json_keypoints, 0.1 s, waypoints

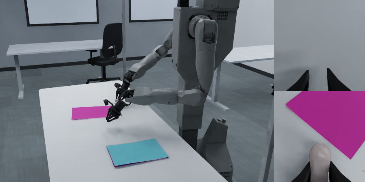R 538 -119 57, 47 50 -73, 72 -69 -2, 26. L 623 224 60, 66 8 -75, 11 -99 0, 27. Base. Camera 621 1898 869, -11 -93 -34, -99 11 0
{"right": {"points": [481.6, -178.5, 144.5, 521.1, -102.7, 57.3, 554.1, -134.5, 56.5]}, "left": {"points": [544.0, 214.9, 149.6, 625.7, 200.9, 59.7, 620.4, 247.4, 59.8]}, "base": [0.0, 0.0, 0.000]}

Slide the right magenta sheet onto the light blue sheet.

{"right": {"points": [486.0, -194.7, 144.3, 523.7, -118.6, 57.7, 550.9, -141.6, 56.6]}, "left": {"points": [544.3, 180.4, 136.7, 627.1, 166.8, 47.6, 620.7, 214.2, 47.3]}}
